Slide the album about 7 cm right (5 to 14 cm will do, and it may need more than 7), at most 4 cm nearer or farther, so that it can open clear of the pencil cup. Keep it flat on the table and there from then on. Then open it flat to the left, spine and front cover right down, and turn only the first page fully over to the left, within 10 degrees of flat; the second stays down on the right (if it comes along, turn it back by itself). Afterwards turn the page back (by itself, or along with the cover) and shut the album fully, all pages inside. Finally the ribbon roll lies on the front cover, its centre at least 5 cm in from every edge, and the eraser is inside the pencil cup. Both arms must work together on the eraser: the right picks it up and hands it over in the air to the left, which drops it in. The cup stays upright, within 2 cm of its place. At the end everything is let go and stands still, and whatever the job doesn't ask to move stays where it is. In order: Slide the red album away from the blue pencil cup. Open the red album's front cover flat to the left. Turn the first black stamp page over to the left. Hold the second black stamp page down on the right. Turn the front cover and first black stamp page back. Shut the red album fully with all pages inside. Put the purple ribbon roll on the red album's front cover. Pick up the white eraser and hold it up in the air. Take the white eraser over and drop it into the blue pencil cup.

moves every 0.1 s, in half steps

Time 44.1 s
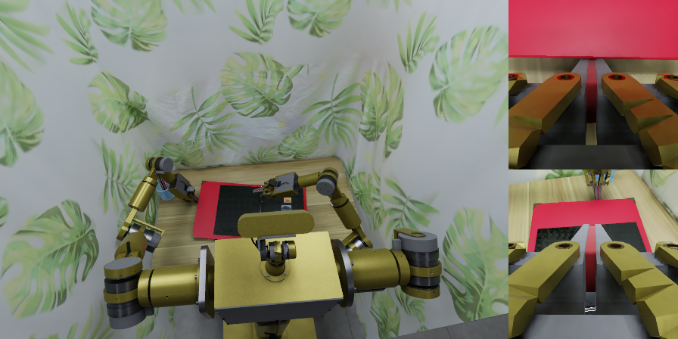C555 R493774411418556512515500599000e598770350 L417824427537593499497501400000e374747353

R496500499
R496500499
hold
Re511500503
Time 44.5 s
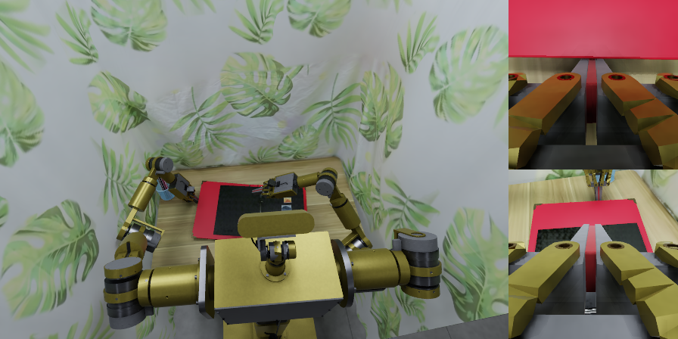C555 R492774411418556512514500599000e598770350 L417824427537593499497501400000e374747353

Re511500503
hold
hold
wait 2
R506510500
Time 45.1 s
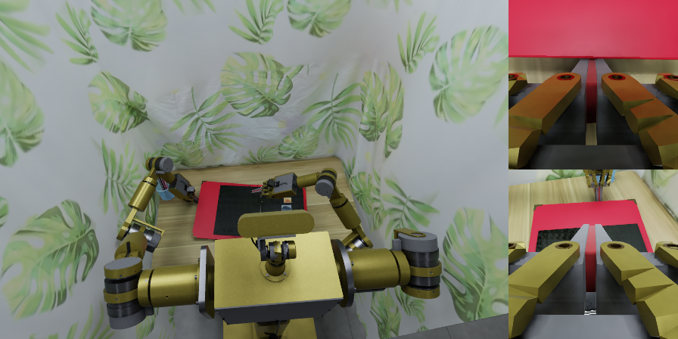C555 R492774411418556512515499599000e598770350 L417824427537593499497501400000e374747353

R513520500
R516524499
R516524499
R516524499
